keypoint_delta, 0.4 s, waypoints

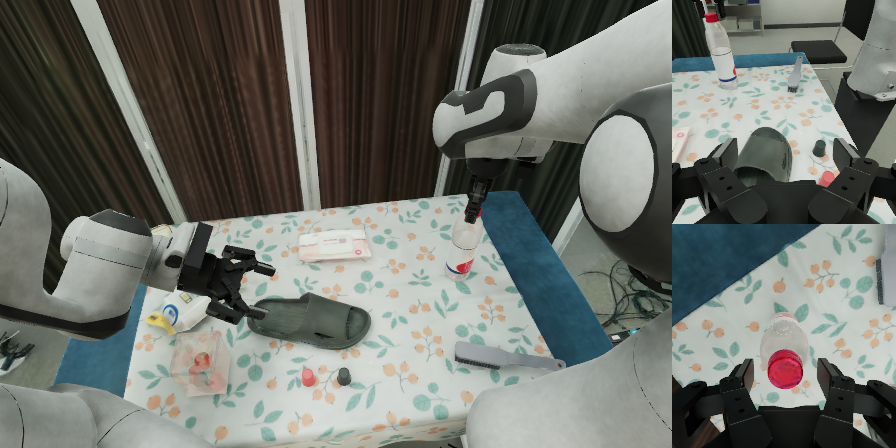R 268 597 615, 0 100 0, -41 0 -91, 56. L -146 623 431, 89 47 -2, -2 0 -100, 85. Camera 821, -2 72 69, 100 3 0

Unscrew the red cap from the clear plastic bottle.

R500499501477500449523500551 L500500500500500505499500496
